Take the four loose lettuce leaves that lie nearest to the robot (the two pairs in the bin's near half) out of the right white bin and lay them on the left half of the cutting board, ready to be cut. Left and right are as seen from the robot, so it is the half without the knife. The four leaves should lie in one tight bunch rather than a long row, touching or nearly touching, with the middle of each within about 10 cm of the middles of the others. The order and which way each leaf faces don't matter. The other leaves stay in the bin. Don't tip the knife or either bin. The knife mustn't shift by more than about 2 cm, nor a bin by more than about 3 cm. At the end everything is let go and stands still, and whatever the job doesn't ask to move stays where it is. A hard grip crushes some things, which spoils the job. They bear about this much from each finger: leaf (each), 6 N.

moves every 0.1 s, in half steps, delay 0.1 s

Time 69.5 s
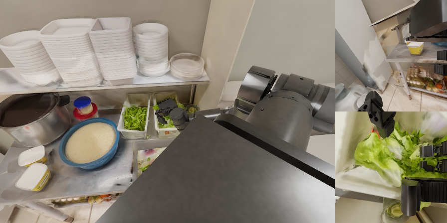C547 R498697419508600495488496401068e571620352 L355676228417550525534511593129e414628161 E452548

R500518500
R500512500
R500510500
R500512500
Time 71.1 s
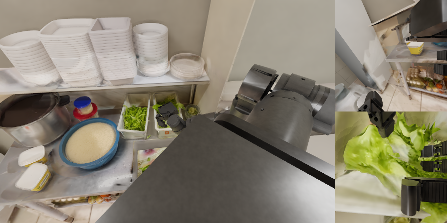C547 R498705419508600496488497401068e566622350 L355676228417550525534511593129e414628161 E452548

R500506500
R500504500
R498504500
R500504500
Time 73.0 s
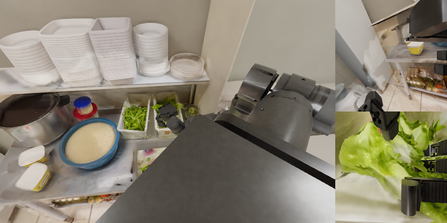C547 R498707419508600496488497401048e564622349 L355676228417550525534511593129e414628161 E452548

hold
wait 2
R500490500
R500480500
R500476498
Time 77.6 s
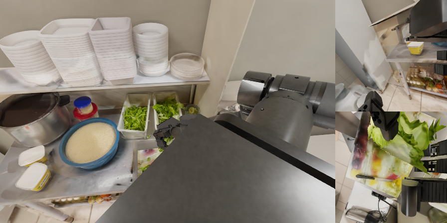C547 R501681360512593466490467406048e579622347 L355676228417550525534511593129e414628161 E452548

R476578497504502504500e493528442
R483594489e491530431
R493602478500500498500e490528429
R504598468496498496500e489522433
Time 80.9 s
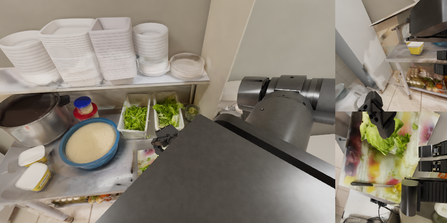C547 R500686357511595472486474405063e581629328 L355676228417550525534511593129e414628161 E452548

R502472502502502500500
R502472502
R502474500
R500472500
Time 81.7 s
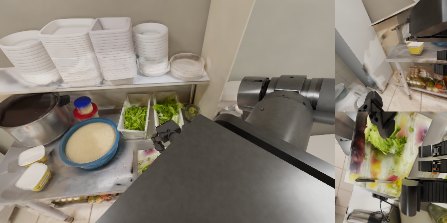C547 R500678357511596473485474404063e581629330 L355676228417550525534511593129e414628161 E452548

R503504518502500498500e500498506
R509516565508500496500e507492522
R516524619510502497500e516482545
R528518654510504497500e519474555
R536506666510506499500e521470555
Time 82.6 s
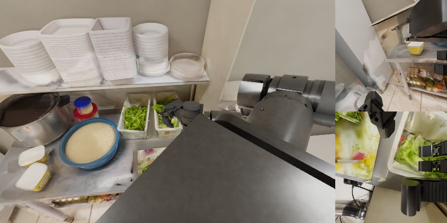C547 R509681400511598482479485403064e586622343 L355676228417550525534511593129e414628161 E452548

hold
hold
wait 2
R500494492492508510540
R499488484483516519540
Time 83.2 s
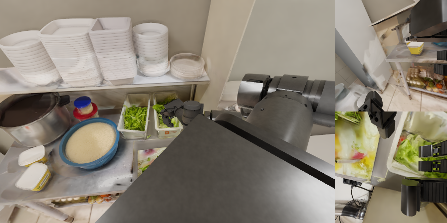C547 R508681400507598480478482404086e587622342 L355676228417550525534511593129e414628161 E452548

R499488482481516523532
R501488482481516523518
R505488482483516523508
R505488482485514525500
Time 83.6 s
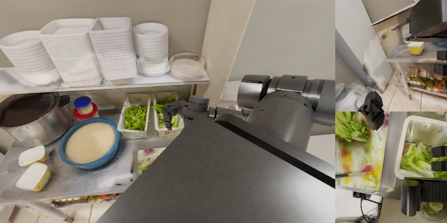C547 R509678396486593467471464411117e590621340 L355676228417550525534511593129e414628161 E452548

R507494480485514525500
R509498482485512523500
R513510485487510521500
R511520487489508517500
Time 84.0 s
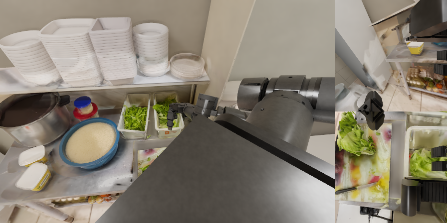C547 R510677392466585459471449419117e595620336 L355676228417550525534511593129e414628161 E452548

R508518490493504512500
R506522496
R504528500
R504528500
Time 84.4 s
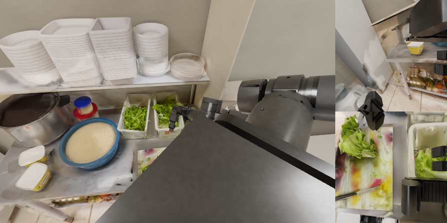C547 R512683391461581457472445421117e598620332 L355676228417550525534511593129e414628161 E452548

R504528500
R502516500
R502510500
R504514500
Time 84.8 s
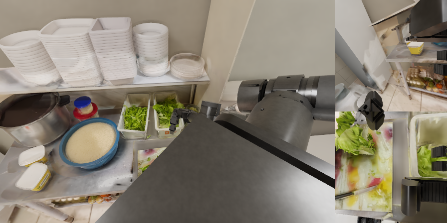C547 R512687391461581457472445421117e598621331 L355676228417550525534511593129e414628161 E452548

R504514500
R500512500
R488506499
R478502497
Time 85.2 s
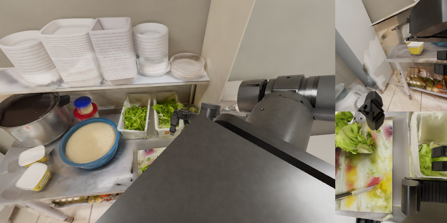C547 R512689391461581457472445421117e596621331 L355676228417550525534511593129e414628161 E452548

R476500497
R474500497
R474500497
R474500497
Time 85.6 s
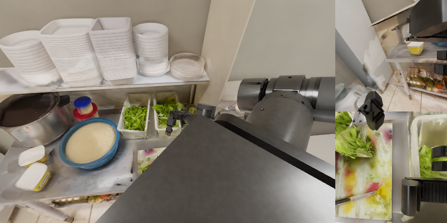C547 R506689391461582457472445421117e592623331 L355676228417550525534511593129e414628161 E452548

R474500497
R474498497
R476500497
R476500497
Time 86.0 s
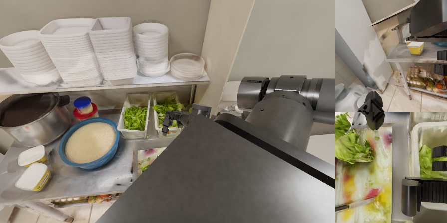C547 R501689390461582457472445421117e587625331 L355676228417550525534511593129e414628161 E452548

R474500497
R476500497
R488500499
R496500500
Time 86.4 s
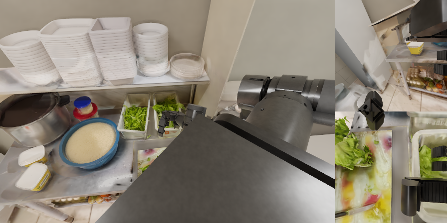C547 R497689389461582457472445421117e584626331 L355676228417550525534511593129e414628161 E452548

R500492500
R500486500
R496486496501502490500
R493486490501504478500
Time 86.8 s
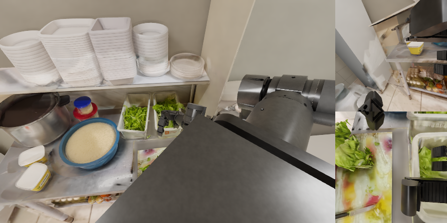C547 R497688389464583457469446421117e581627331 L355676228417550525534511593129e414628161 E452548

R489492487499504474500
R487498487499504472500
R487500485500504470500
R487502485500502468500
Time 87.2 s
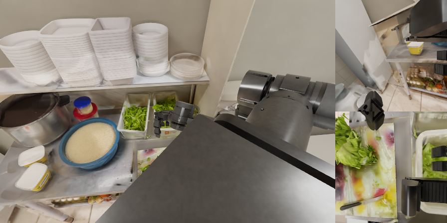C547 R495687386482589458457455422117e568628333 L355676228417550525534511593129e414628161 E452548

R489508487502502470500
R493514488501502472500
R495516490499500482500
R494518496498500492500
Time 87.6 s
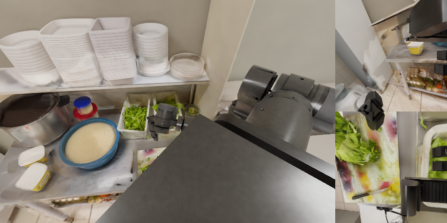C547 R492689383499591458449464422117e556628333 L355676228417550525534511593129e414628161 E452548

R498516498
R500512498
R497506512
R497502524
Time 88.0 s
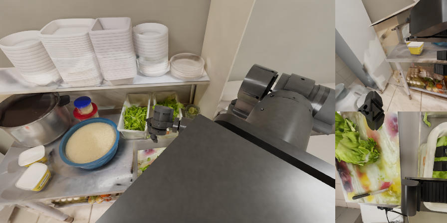C547 R493692383501591458448465422117e554628333 L355676228417550525534511593129e414628161 E452548

R497500520
R499500520
R497500524
R497498520
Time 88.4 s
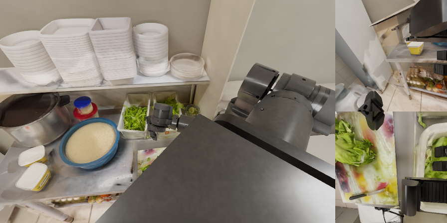C547 R492692388501591458448464422117e552627336 L355676228417550525534511593129e414628161 E452548

R497500520
R497500522
R497498518
R500500508
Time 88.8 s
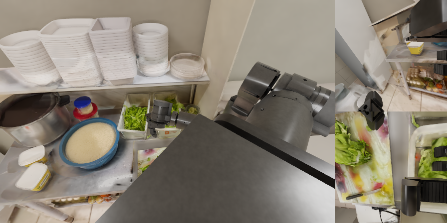C547 R491692392501591458448464422117e551626338 L355676228417550525534511593129e414628161 E452548

hold
R500494498
R500486498
R500478498
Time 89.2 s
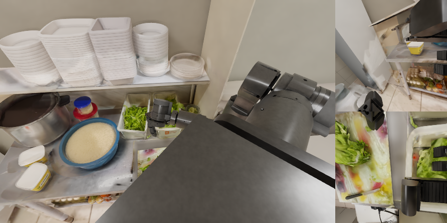C547 R491690393500591458448464422117e551626339 L355676228417550525534511593129e414628161 E452548

R500474498
R500474500
R500474500
R500472500
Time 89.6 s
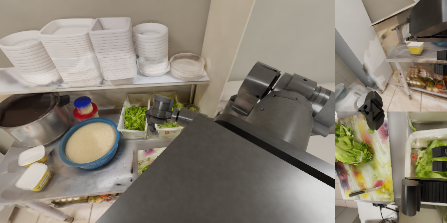C547 R491685392501591458448464422117e552625339 L355676228417550525534511593129e414628161 E452548

R500474500
R500486500
hold
hold
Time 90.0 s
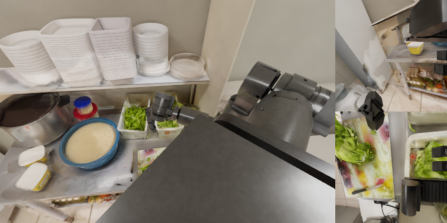C547 R491682392501591458448464422117e553625340 L355676228417550525534511593129e414628161 E452548

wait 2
R505502520508496500500e512500507
R515506565526488501500e541496526
R525508603542474502500e572488546
R528512612544458502500e591478557
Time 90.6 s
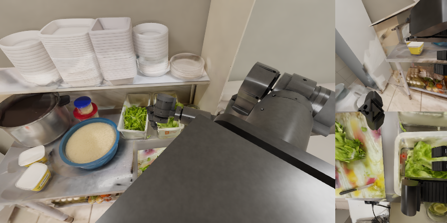C547 R493682405501597475457478413118e560623345 L355676228417550525534511593129e414628161 E452548

R526518585536450498500e591468557
R524524549524452495500e576466550
R517518523512468495500e546474532
R509506510504486496500e517488513
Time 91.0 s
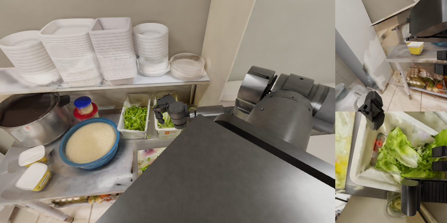C547 R498687417508600495486496401118e574619354 L355676228417550525534511593129e414628161 E452548

R504500502
hold
hold
hold
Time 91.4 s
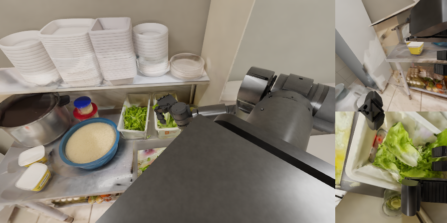C547 R498687417508600495488496401118e576618355 L355676228417550525534511593129e414628161 E452548

hold
R502502506500500498495
R503502512500500500495
R504504508500500500493
R502504502500500500493
R500506500500500500493
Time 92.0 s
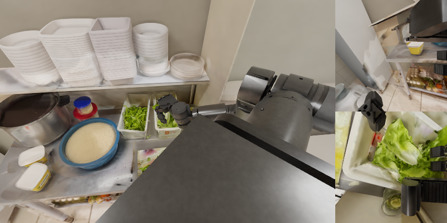C547 R498688418508600495488496401105e576617355 L355676228417550525534511593129e414628161 E452548

R500508500500500500493
R500514500500500500493
R500520500500500500495
R500524500500500500493
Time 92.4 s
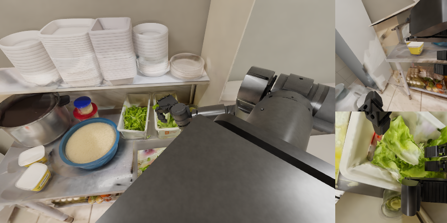C547 R499691419508600495488496401090e575618355 L355676228417550525534511593129e414628161 E452548

R498524500500500500493
R498522498500500500495
R500520500500500500493
R500518500
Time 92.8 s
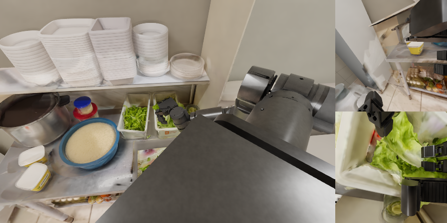C547 R499696419508600495488496401067e573619353 L355676228417550525534511593129e414628161 E452548

R500516500
R500514500
R500514500
R500512500
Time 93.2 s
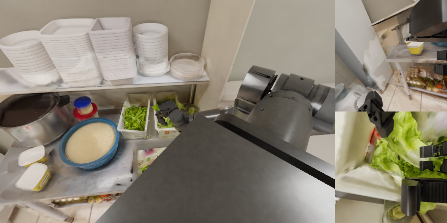C547 R499699419508600495488496401069e571620352 L355676228417550525534511593129e414628161 E452548

R500510500
R500510500
R498510500
R498508500
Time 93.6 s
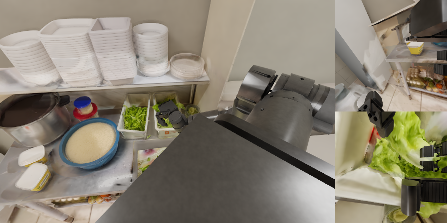C547 R499701419508600495488496401069e569621351 L355676228417550525534511593129e414628161 E452548

R500506500
R500504500
R500506500
R500506500
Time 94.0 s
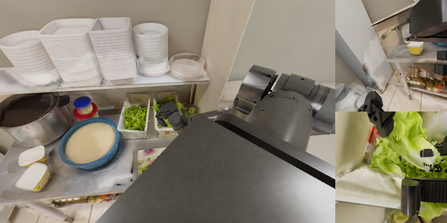C547 R499702419508600495488496401069e568621351 L355676228417550525534511593129e414628161 E452548

R500504500
R500504500
R500506500
R500504500
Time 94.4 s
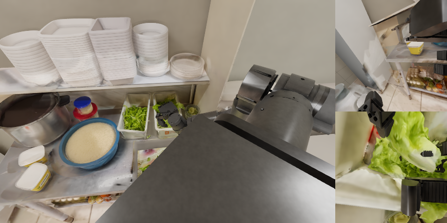C547 R499703419508600495488496401069e568621351 L355676228417550525534511593129e414628161 E452548

R500504500
R500506498
R498504500
R498504500
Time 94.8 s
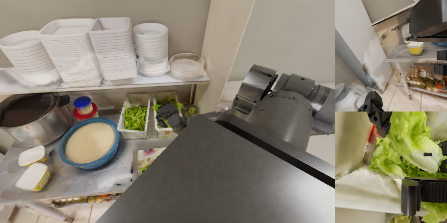C547 R499704419508600495488496401069e567622350 L355676228417550525534511593129e414628161 E452548

R500504500
R500504500
hold
hold
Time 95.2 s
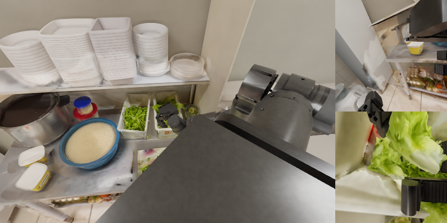C547 R499705419508600495488496401070e566622350 L355676228417550525534511593129e414628161 E452548

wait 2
R500500500500500500495
R500500500500500500495
R500500500500500500493
R500500500500500500493
